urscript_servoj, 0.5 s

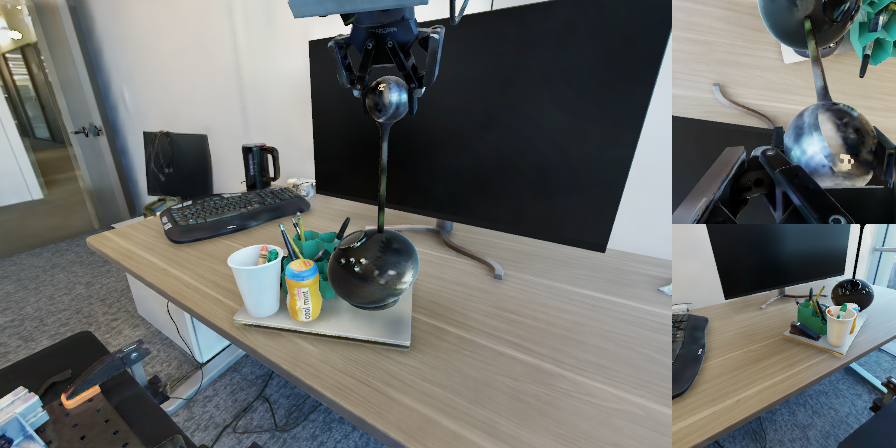R joints -16 9 8 -112 14 143 -32, 681 -71 360, 40 13 -91, -26 97 2, 62. Camera 258 -328 383, 70 61 -37, 64 -77 -3
servoj([-0.2816, 0.1596, 0.1458, -1.9572, 0.2422, 2.4979, -0.5671])
rq_move(76)

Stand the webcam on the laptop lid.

servoj([-0.2850, 0.1664, 0.1538, -2.0235, 0.2634, 2.5955, -0.6006])
rq_move(192)
